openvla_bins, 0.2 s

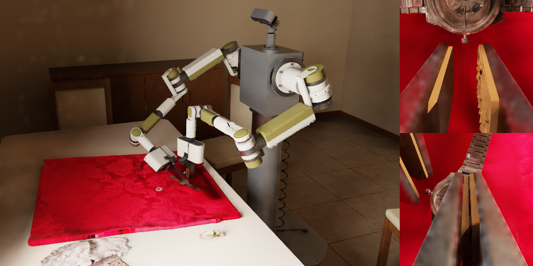R -87 199 1904, 71 67 -24, -54 28 -79, 0. L -46 193 1923, -4 95 31, -67 -25 69, 12. Camera 867, 0 -94 -34

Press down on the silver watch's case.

128 128 128 128 128 128 0 129 130 129 131 128 124 38
